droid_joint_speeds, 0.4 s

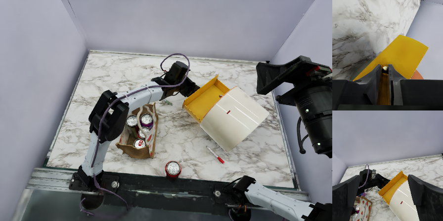R joints 45 56 105 -47 39 14, 218 -235 542, 99 10 2, 10 -96 -28, 90. L joints -38 125 99 -10 7 -85, 445 -115 137, 55 -59 -59, 40 -43 81, 14. Camera -83 5 855, 48 2 -88, 8 -100 2

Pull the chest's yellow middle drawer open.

[0.00, 0.00, 0.00, 0.00, 0.00, 0.00, 0.00, 0.00, 0.00, 0.00, 0.00, 0.00, 0.00, 1.00]
